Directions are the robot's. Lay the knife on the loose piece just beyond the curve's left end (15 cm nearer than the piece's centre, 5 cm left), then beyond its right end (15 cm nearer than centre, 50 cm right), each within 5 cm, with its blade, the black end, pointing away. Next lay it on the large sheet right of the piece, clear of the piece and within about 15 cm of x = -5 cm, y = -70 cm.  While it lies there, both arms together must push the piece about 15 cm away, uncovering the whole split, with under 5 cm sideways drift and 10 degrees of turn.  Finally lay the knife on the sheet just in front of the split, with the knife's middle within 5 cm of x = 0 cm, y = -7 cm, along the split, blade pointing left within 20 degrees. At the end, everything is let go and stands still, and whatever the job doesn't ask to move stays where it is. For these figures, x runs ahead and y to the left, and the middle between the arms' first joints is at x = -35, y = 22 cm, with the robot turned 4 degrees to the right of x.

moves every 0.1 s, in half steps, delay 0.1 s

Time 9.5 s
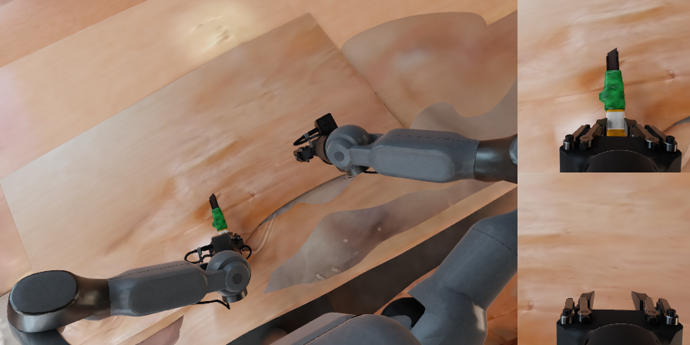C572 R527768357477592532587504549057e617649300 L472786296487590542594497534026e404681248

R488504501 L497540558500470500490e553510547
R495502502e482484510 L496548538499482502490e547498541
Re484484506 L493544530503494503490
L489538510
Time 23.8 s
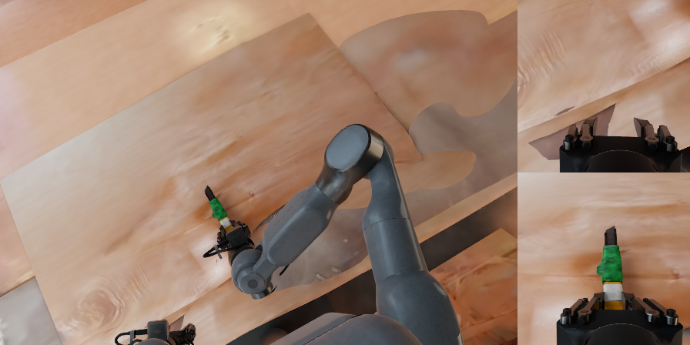C572 R470792308470582549588504547026e553685321 L442786233500598518599498513056e385648215

R502498501
R501498503
R501498503
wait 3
R526494516
R552490531
R567488542
R568490544
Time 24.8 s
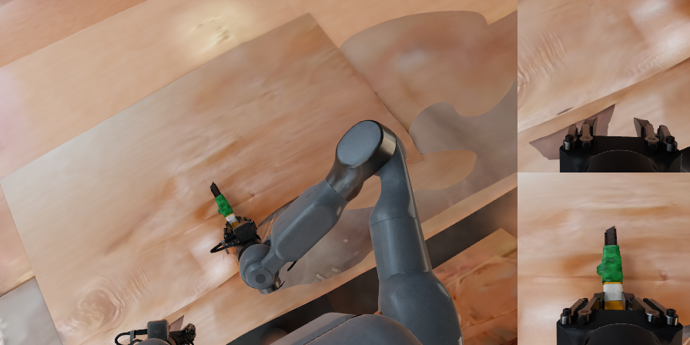C572 R476790311471582548588504547026e560682322 L442786233500598518599498513056e385648215

R568492544
R569494545
R570494543
R569494545
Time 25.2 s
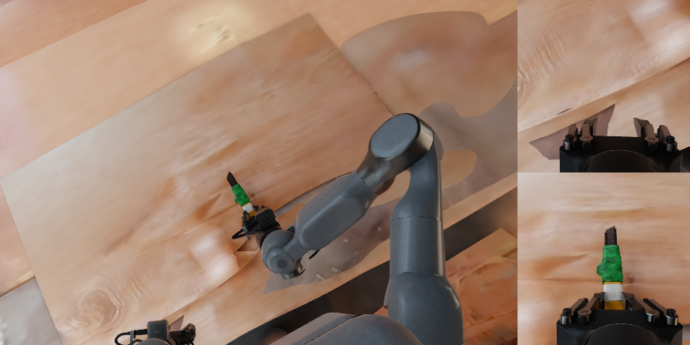C572 R488789319470582548588504547026e575677321 L442786233500598518599498513056e385648215

R569496545
R571496546
R572496544
R570496543
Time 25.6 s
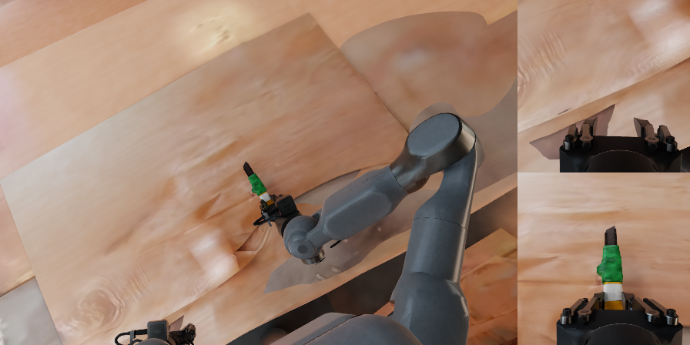C572 R501788327470582548588504547026e591671318 L442786233500598518599498513056e385648215

R570496543
R569498545
R571498546
R572498549
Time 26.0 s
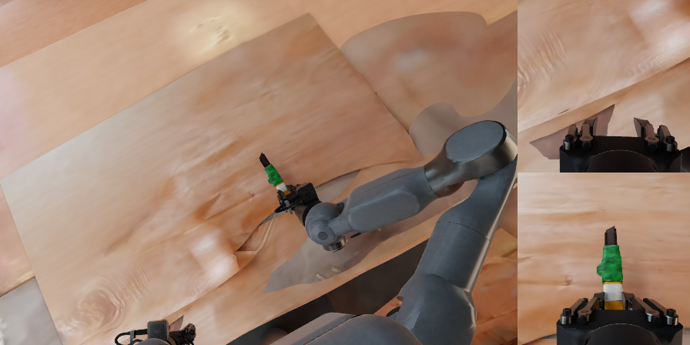C572 R514788334470583548588504548026e606667310 L442786233500598518599498513056e385648215

R573498547
R570498548
R571498546
R572498549
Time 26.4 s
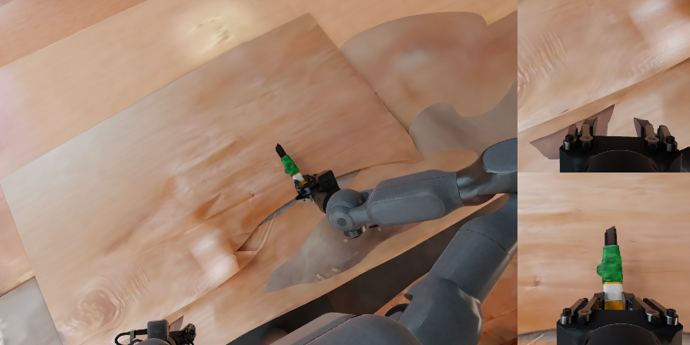C572 R526788342470583548588504548026e619665301 L442786233500598518599498513056e385648215

R573498547
R572498549
R571500546
R571500546
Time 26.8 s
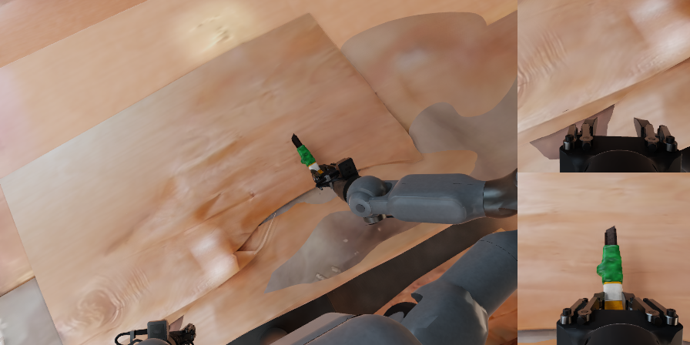C572 R539788350470583548588504548026e630666290 L442786233500598518599498513056e385648215

R571502546
R571502546
R571502546
R571500546
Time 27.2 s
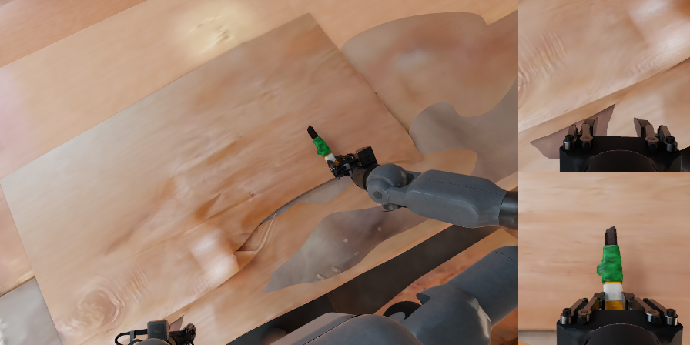C572 R552789357470583548588504548026e636669280 L442786233500598518599498513056e385648215

R571502546
R571504546
R571506546
R571506546
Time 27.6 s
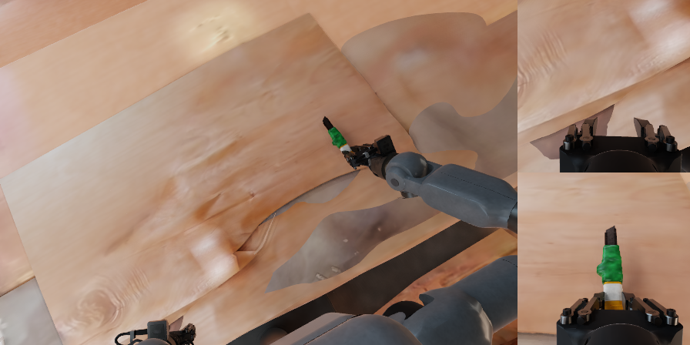C572 R565789365470582548588504547026e640670275 L442786233500598518599498513056e385648215

R570508543
R567514540
R561518535
R550518530
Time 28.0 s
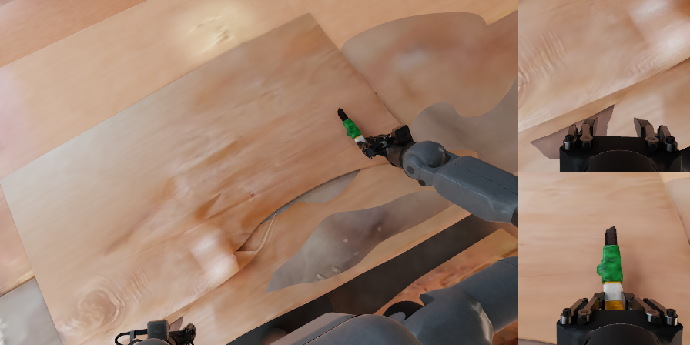C572 R577791373470582549588505546026e640671274 L442786233500598518599498513056e385648215

R536516521
R526518514
R518520508
R515520505
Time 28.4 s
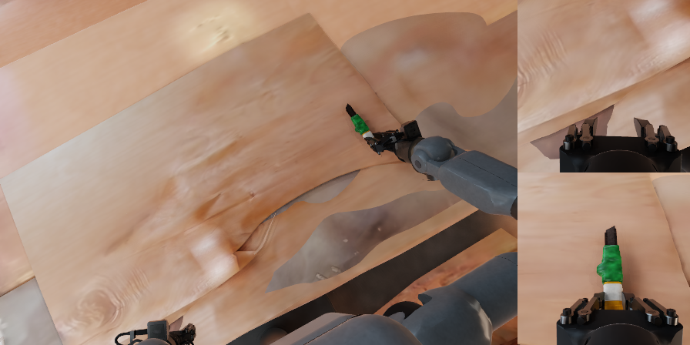C572 R584794378471582549589504546026e638670277 L442786233500598518599498513056e385648215

R511518505
R507512503
R504514502
R502516501
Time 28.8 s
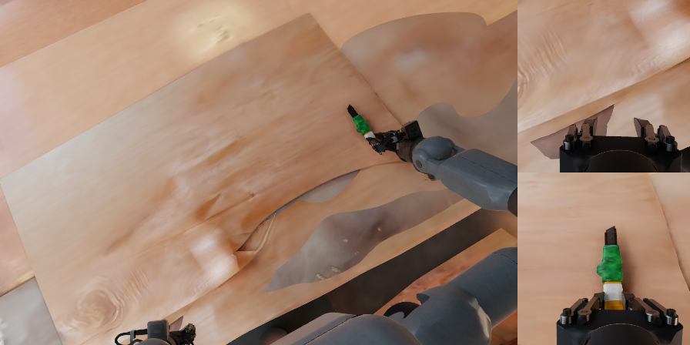C572 R586797379471582549589504546026e636669280 L442786233500598518599498513056e385648215

R503516499
R501512498
R500510500
R500506500498500499531
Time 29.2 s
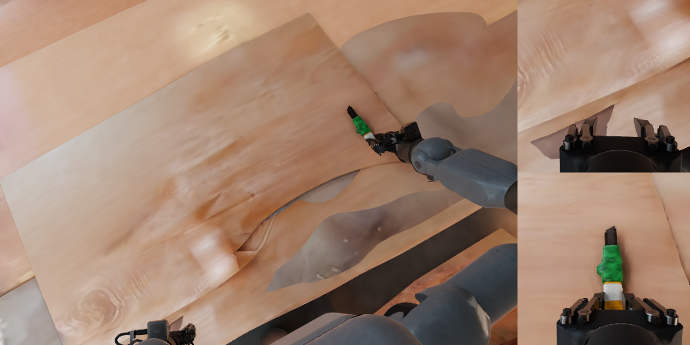C572 R586799379471582549589504546026e635668283 L442786233500598518599498513056e385648215

R501504498498500499531
R500502500500500500526
R500500500500500500508
hold
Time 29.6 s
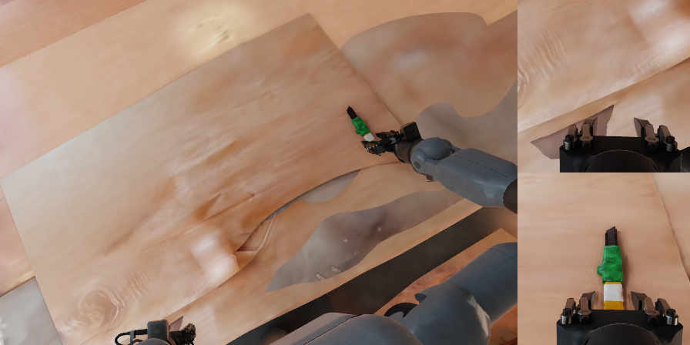C572 R586799378471582549589504546055e635668283 L442786233500598518599498513056e385648215

hold
hold
hold
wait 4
R500500500500500500460
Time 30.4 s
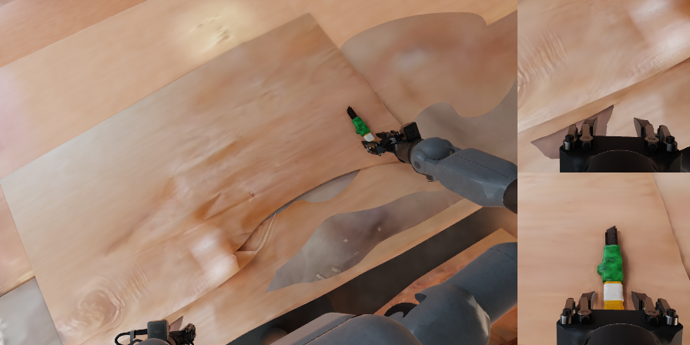C572 R586800378471583548589504546056e635668283 L442786233500598518599498513056e385648215

R500500500500500500460
R500500500500500500465
R500500500500500500484
R500500500500500500485
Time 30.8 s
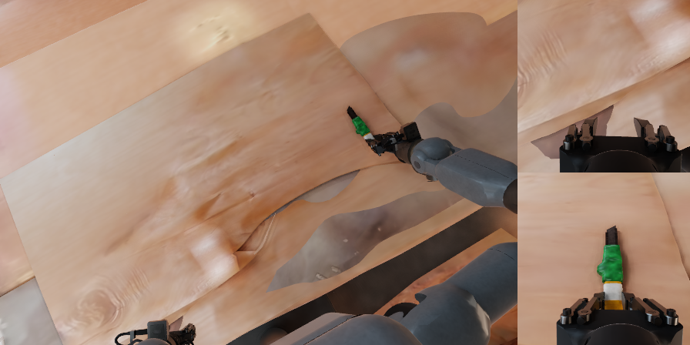C572 R586800378471583548589504546026e635668283 L442786233500598518599498513056e385648215

R500500500500500500485
R500500500500500500485
R500488500
R500476500
R498454504
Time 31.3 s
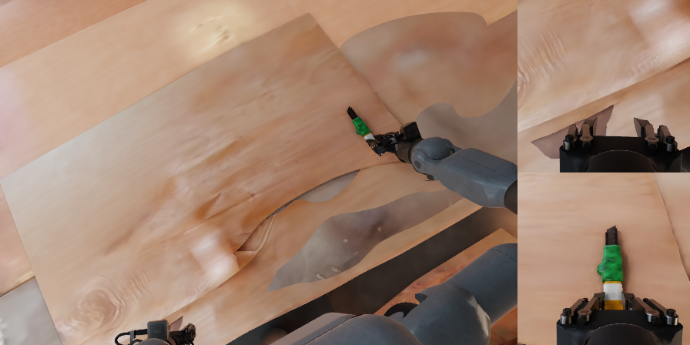C572 R586799378472583548588504547026e635668282 L442786233500598518599498513056e385648215

R497440505
R496456509
R497480507
hold
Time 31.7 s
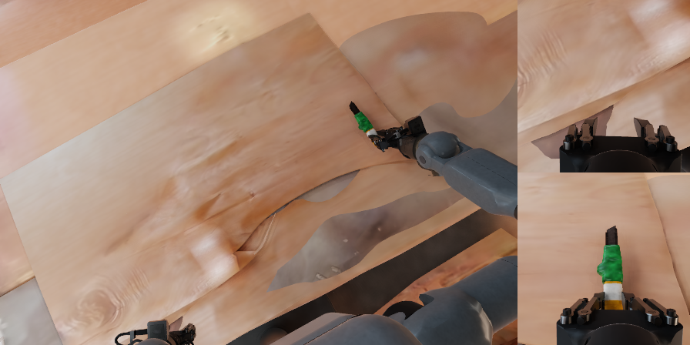C572 R586791378471583548589504546026e640671274 L442786233500598518599498513056e385648215

hold
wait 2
R530492503502510501490
R560486503502520501490
R577484500499526502490
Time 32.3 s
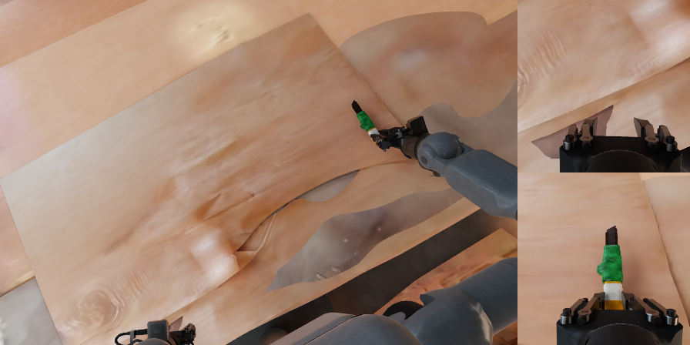C572 R589790379473583550590504543026e641671272 L442786233500598518599498513056e385648215

R546488501499516502490
R547492504501518503490
R563494503500524500490
R571496500500526500490
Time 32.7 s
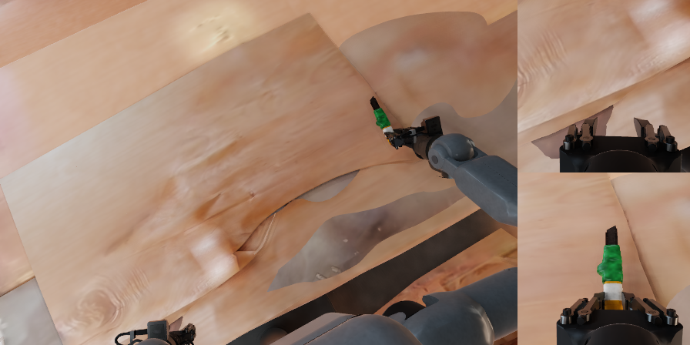C572 R601788380480582553595504530026e643674266 L442786233500598518599498513056e385648215

R567496502500526500490
R573498503500530500490
R561498502500526500490
R562500500500526500490
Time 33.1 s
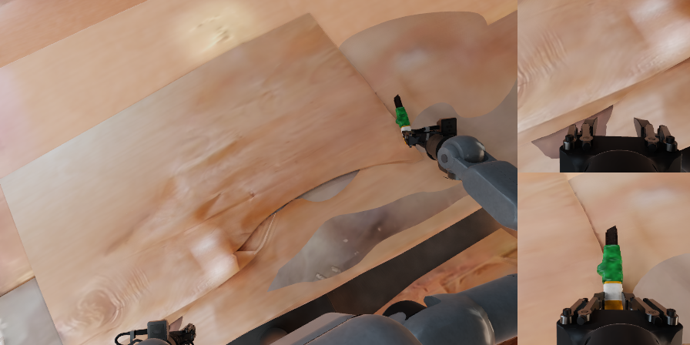C572 R615788380491583556599504511026e644675261 L442786233500598518599498513056e385648215

R569500503499528502490
R563500503500524500490
R565504503500524500490
R567508502502526501490
